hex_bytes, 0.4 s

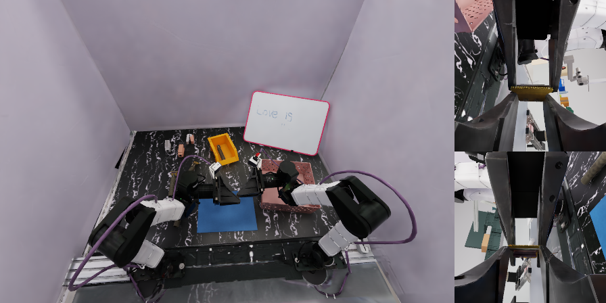R 58 641 336, -99 1 -10, -2 96 29, 33. L 42 647 312, 100 4 7, 5 -97 -23, 25. Camera 826, 1 76 64, 100 -1 0

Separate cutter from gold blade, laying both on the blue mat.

7E57FE789800800800FFF8147F0774807804805FFF
